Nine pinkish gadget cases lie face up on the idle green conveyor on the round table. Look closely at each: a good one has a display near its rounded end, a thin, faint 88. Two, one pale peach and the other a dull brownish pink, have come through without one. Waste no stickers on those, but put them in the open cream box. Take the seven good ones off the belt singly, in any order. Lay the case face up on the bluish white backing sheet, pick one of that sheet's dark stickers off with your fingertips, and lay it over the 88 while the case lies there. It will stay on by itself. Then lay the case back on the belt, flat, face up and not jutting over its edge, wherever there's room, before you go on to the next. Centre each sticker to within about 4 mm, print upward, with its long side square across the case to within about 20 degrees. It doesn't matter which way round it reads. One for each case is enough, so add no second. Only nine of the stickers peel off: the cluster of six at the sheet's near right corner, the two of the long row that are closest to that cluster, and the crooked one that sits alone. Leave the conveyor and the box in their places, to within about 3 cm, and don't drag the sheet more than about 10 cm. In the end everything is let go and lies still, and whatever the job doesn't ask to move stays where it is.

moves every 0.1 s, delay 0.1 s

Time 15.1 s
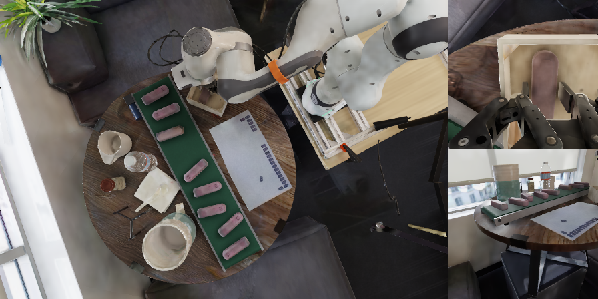C585 R479738322500600500592500462038e591629334

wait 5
R499495500
R499490500
R499475500
R501462500
R501454500501501498500
R501451499501502498500
R488463497501508498500
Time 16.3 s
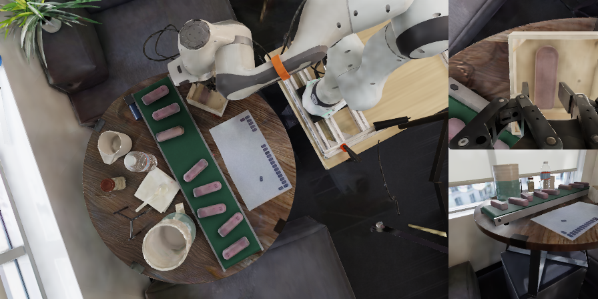C585 R477729323498600499592501462038e593629334

R476476494501513497500
R456489491501522497500
R439498488502528496500
R425503487502533495500
R416506486502536494500
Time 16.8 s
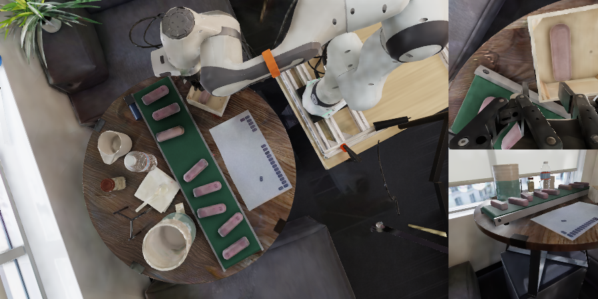C585 R465719321495600498583502444038e586630332

R420506487502534494500
R425505489502531494500
R443504492502524495500
R459501495502518495500
R477500498502512496500
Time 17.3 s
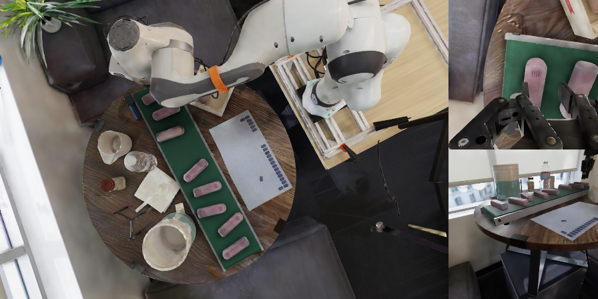C585 R439721316497600499558501418038e561638324

R489498499501508496500
R497498500501505496500
R501498501501504496500
R502499501501504496500
R503501500501504497500
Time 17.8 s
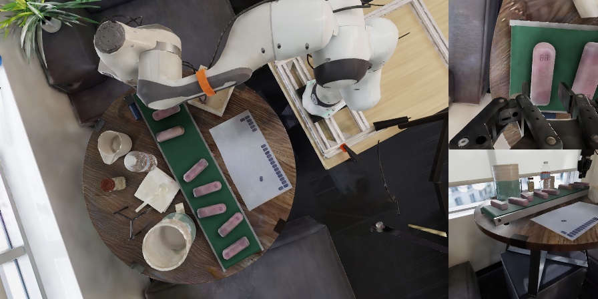C585 R434721316498600499553500415038e556641322

R502502500501503497500
R501502500
hold
hold
hold
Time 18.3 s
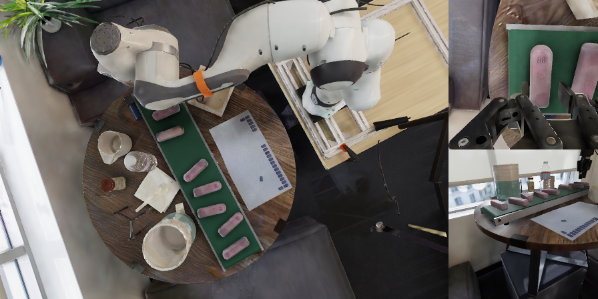C585 R435721316501600500551499414038e554642322

hold
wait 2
R502503500500500501506
R504507499500500501506
R504519499500500501505
R503530499
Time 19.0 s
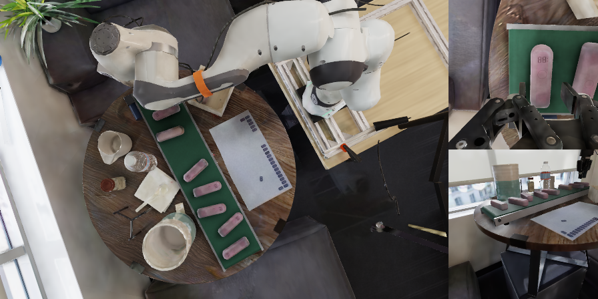C585 R435722316501600500550499414044e554643322

R501532499
R500530498
R499520497
R499510497
R499504496
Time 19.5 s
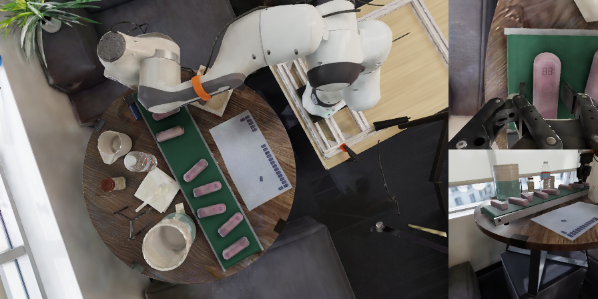C585 R436731317503600501550499413044e553643321

R499502496
R499502496
R499502496
R501502496
R503501496
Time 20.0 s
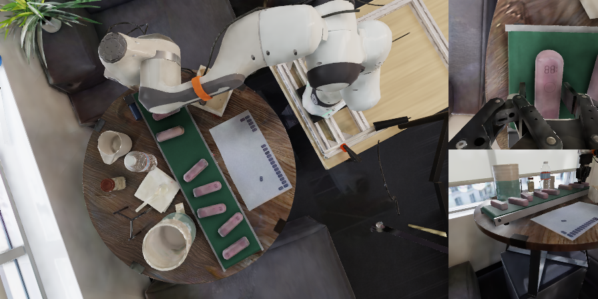C585 R435732316501600501550500413044e553643321

R504499497
R503498499
R502497500
hold
hold
